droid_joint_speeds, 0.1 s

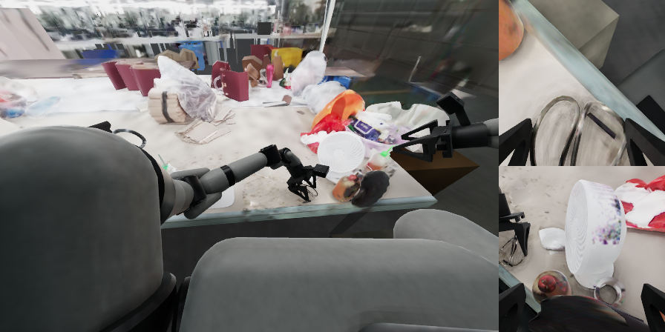R joints 28 63 74 -127 39 53 -80, 429 -393 261, 58 54 -61, 68 -74 0, 89. L joints -32 9 -54 -88 -12 12 -77, 405 -175 38, -42 -55 -72, -80 61 0, 70. Torso joints 568. Base. Camera 63 61 532, 70 1 -71, 1 -100 0

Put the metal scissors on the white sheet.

[0.00, 0.00, 0.00, 0.00, 0.00, 0.00, 0.00, 0.01, -0.01, 0.00, -0.01, 0.00, 0.05, 0.00, 0.00, 0.67, 0.000, 0.000, 0.000, 0.00]
